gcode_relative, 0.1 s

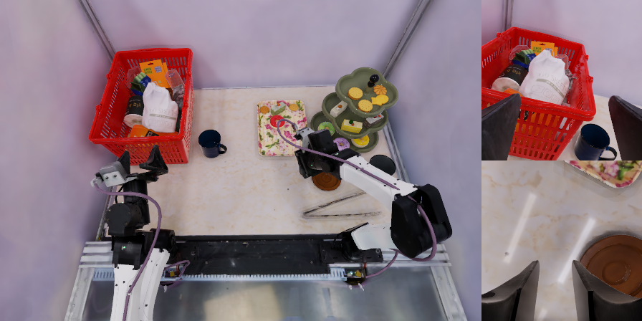R 280 -179 84, 50 24 -83, 43 -90 -1, 33. L 206 323 345, 94 15 31, 7 -97 25, 86. Camera -170 27 954, 49 3 -87, 0 -100 -4

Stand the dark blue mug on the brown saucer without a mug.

T1 G91 G1 X11.0 Y23.5 Z4.7 A0.1 B-0.5 C0.3 S33.5
